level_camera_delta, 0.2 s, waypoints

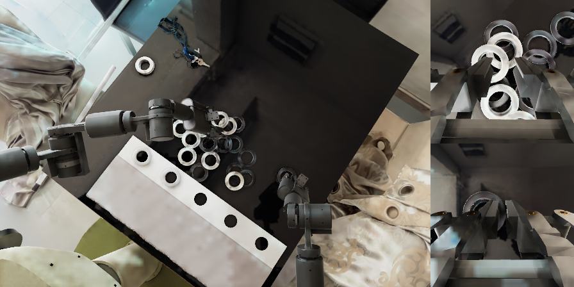R 270 1166 99, 24 91 33, 81 0 -59, 10. L 10 1154 294, 45 89 7, 16 0 -99, 29. Camera 1202, 0 98 19, 100 0 0

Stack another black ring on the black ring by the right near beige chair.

R500501500499500500497 L504503498500500499502
